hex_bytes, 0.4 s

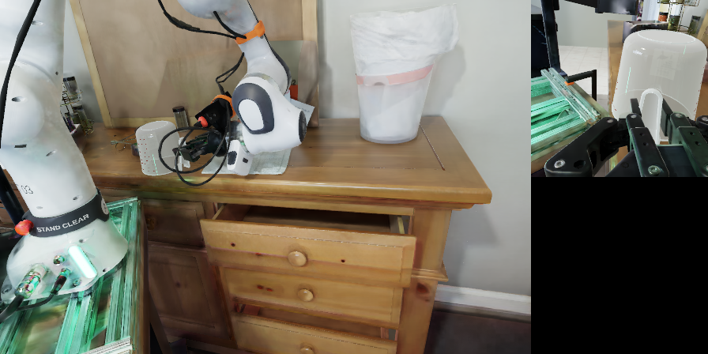R -256 290 771, -91 22 36, 35 -10 93, 22. Camera 356, -5 46 89, 99 11 0

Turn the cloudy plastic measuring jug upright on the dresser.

9DA7DD7757C497BAAAFFF
